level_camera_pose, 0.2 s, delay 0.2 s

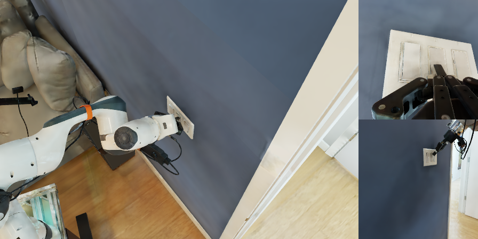R -9 1095 631, 43 70 58, -80 0 60, 0. Camera 1515, 0 87 50, 100 0 0
R498774408543570558420500560000

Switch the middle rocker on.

R496774410543571556421500561000
